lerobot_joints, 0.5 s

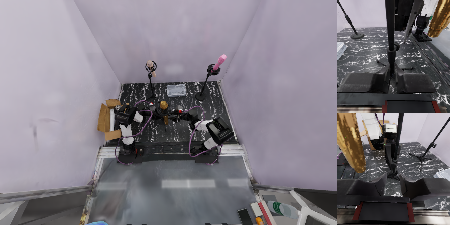R joints 31 86 24 60 -44 -5, 253 -12 152, 24 97 -4, 97 -24 8, 43. L joints -17 113 34 79 79 0, 275 51 96, -10 -100 0, -100 10 1, 13. Camera -197 -22 977, 50 2 -87, 1 -100 -2
{"right_j1.pos": 31.4, "right_j2.pos": 86.3, "right_j3.pos": 24.2, "right_j4.pos": 60.4, "right_j5.pos": -44.2, "right_j6.pos": -5.3, "right_grip.pos": 50, "left_j1.pos": -16.9, "left_j2.pos": 113.2, "left_j3.pos": 33.8, "left_j4.pos": 78.8, "left_j5.pos": 79.1, "left_j6.pos": 0.2, "left_grip.pos": 15}

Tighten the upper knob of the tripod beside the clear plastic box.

{"right_j1.pos": 42.9, "right_j2.pos": 92.9, "right_j3.pos": 23.3, "right_j4.pos": 73.3, "right_j5.pos": -23.6, "right_j6.pos": -11.6, "right_grip.pos": 51, "left_j1.pos": -16.9, "left_j2.pos": 114.0, "left_j3.pos": 32.5, "left_j4.pos": 74.2, "left_j5.pos": 79.5, "left_j6.pos": 0.7, "left_grip.pos": 0}
